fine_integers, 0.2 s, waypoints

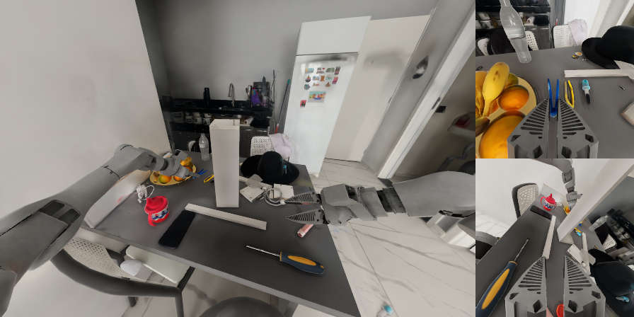R 382 -160 142, 44 66 -61, 87 -14 48, 45. L 738 277 45, 64 -37 -68, -50 -87 0, 19. Base. Camera 38 26 524, 89 -1 -46, 0 -100 0
38226,-15994,14245,-18536,-19542,-13092,4543,73798,27724,4453,26059,-6989,11437,1898,0,0,0

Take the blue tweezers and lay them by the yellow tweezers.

38224,-15999,14230,-18538,-19543,-13087,4626,73893,27741,4625,26052,-6993,11462,34,-13,6,-4
